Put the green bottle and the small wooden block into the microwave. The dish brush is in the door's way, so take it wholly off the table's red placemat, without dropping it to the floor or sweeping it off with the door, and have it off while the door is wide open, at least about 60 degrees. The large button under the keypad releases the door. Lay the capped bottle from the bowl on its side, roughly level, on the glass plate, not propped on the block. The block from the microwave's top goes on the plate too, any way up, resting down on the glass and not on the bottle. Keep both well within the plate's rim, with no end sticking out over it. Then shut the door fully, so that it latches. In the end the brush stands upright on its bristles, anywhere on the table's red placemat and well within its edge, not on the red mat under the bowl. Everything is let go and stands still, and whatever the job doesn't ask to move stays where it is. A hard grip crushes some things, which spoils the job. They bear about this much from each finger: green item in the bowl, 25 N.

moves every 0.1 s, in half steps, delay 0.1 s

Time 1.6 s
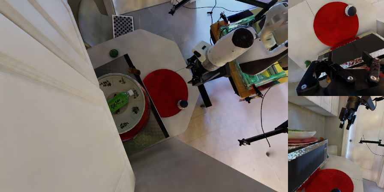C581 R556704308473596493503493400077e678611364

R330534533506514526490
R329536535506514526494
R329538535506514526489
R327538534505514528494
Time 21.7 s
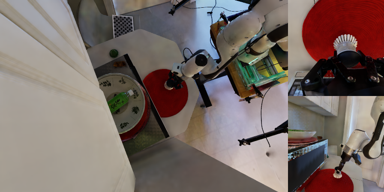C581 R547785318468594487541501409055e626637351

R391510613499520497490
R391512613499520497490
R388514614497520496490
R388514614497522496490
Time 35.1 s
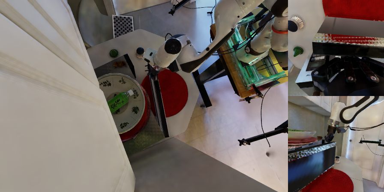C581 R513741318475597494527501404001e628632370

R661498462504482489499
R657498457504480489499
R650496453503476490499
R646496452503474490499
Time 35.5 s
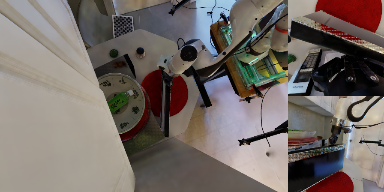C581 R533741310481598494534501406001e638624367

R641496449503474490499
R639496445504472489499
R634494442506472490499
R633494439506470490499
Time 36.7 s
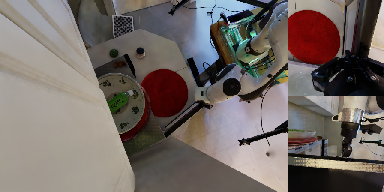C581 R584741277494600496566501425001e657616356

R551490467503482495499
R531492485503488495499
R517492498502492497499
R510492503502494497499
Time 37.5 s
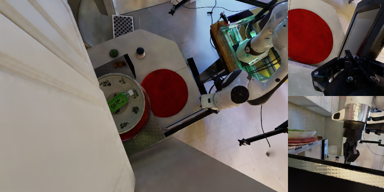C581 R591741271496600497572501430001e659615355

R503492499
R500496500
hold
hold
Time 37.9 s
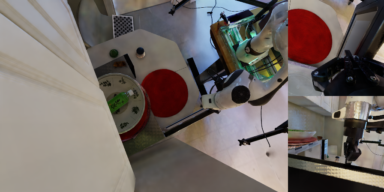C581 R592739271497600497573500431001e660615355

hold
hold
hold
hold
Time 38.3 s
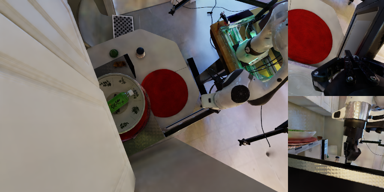C581 R592739272497600497573500431001e660615355

R484482512
R468460528
R435432546498502503514
R408412558495502509500
R384408556491504516508
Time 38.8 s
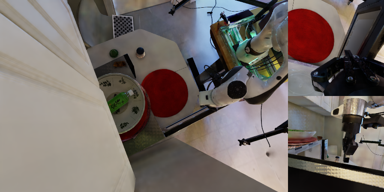C581 R587734275498600495572498431008e662614355

R370410551487506520500
R365418544484506521505
R362422537481506521508
R358426533480506523514
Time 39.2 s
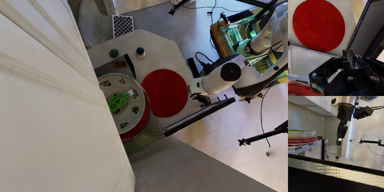C581 R567720283489599489570500429017e665613357

R354428531479506525507
R348438525478508522513
R344446520477508521506
R335462515478508520511
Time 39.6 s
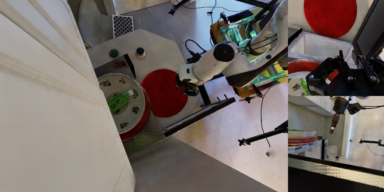C581 R547708289476595481568502426032e661614360

R329476514481508517505
R322494510484508516509
R316508505486510513500
R316526497489510512505
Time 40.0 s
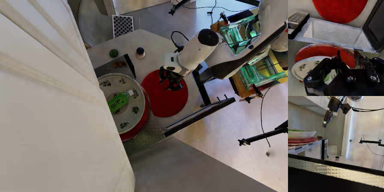C581 R524700293467591474564501423042e649618363

R316538489490512510500
R338544482491512509500
R360544479493512505500
R403538480495510504500
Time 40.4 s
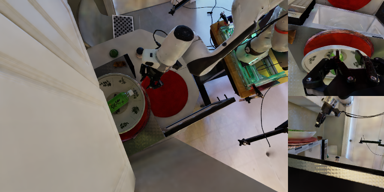C581 R502702295462588470562500421045e633628365

R441530483499508502500
R468524487502508501500
R483520490504506500500
R490520494504506500500
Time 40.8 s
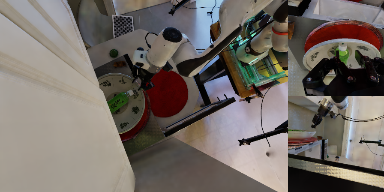C581 R493704293461586468560498420045e626634364

R491524495505506498500
R493524496504506500500
R495518497
R496508500
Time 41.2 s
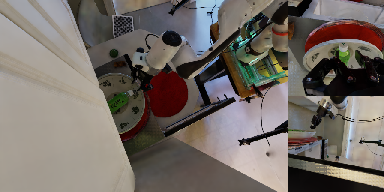C581 R492706293460587471559500419045e625635363

hold
R496496503
hold
hold
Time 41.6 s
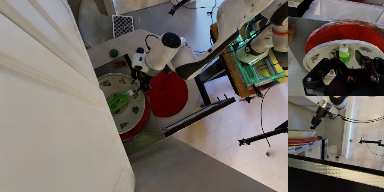C581 R492706293460587472558500418045e624636363

hold
hold
R492518493
R485538487500498500500
R477556480
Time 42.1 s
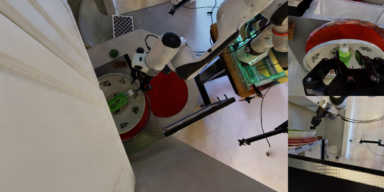C581 R491707293459587472558500419045e624636362

R468566475
R463566472
R462562474498498499500
R470540481
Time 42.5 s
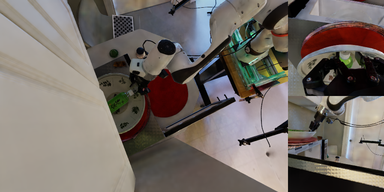C581 R489717290460587472559500419045e620641361

R476520489
R485510494
R493508496
R497504498
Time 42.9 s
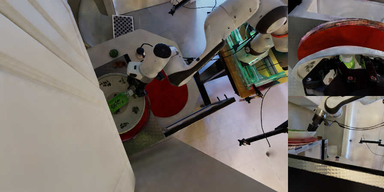C581 R485720288460587471559500419045e617646359

hold
R502496501
R503496502
R505498503
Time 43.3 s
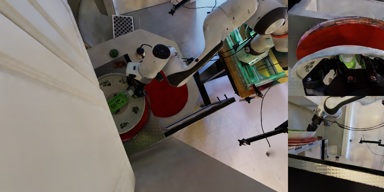C581 R485720288460587470559499419045e616647359

R505500503
R505500503503498499473
R503500502500500500473
R503500502500500500476
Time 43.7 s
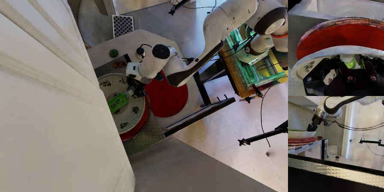C581 R485720288461587471559500419037e616647359

R503498502500500500486
R503498502500500500490
R503498502500500500490
R503498502500500500490
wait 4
R503476502
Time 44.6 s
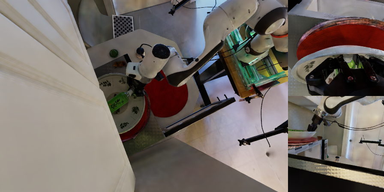C581 R485720288460587471559500419029e616646359

R505452503
R512418507
R517394510
R519392511
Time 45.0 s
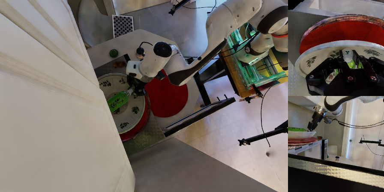C581 R485713289460587472559501419029e618644359

R519402511
R515438506
R506472501
R502496497495498497490
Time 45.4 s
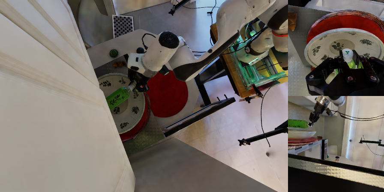C581 R488699291459587473559503419029e623638360

R498506495495498497490
R499506493495498497490
R499506493495498497490
R498506495495498497490
R497504494
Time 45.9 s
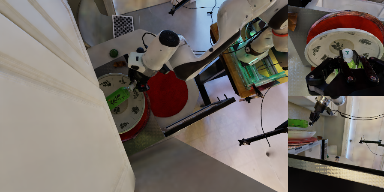C581 R488699291460587472559502419029e623637360

R496502495
R496498495
R495496497
R495496497
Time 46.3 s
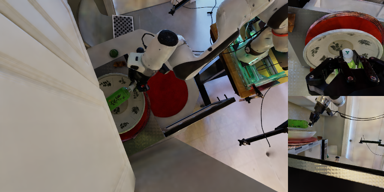C581 R489700291461587471559500420029e622638360

R496496500
hold
hold
hold
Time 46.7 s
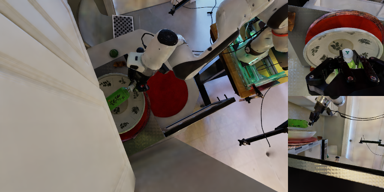C581 R488699290461587471559500420029e622638360

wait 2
R525488505502510497490
R551476511505518491490
R591456521509532484490
R627440535513544480490
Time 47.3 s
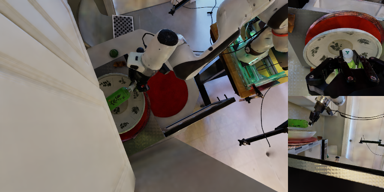C581 R490698290462588472557498418029e624637360

R652430548517552478490
R664428560520558477490
R667432566520560477490
R665436570520562477490
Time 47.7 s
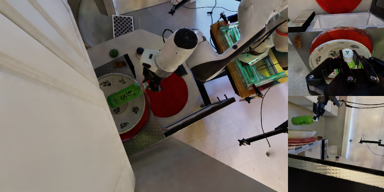C581 R508687292470594484539497408029e635627358

R662440568519562479490
R658442566519562479490
R656452562516562479490
R653464558514564478490
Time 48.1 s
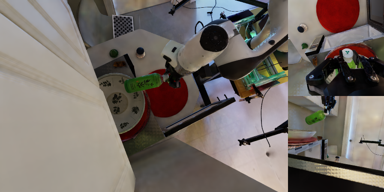C581 R531677298481598500514503401029e649619358

R637512547507560474490
R620556535504558472490
R583610524497550473490
R552644513492542477490
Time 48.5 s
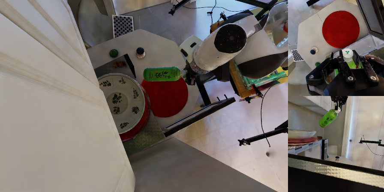C581 R551677302497600505490505401029e657615358

R530662508490536481490
R514666499488532484490
R507666495487530486490
R505664491485528487490
